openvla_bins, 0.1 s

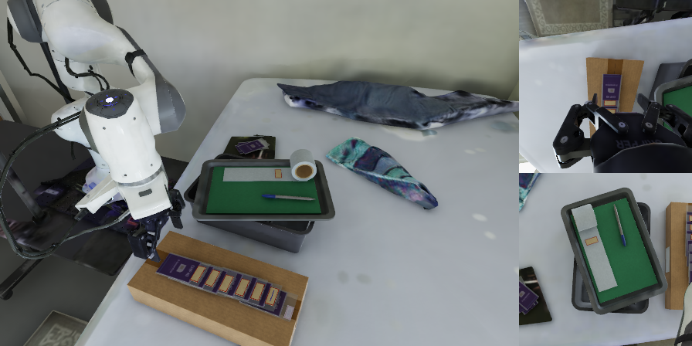R -202 156 672, 6 77 63, 33 -61 72, 88. Camera 714, 0 -77 -64

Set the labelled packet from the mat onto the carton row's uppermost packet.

126 126 127 128 127 128 255
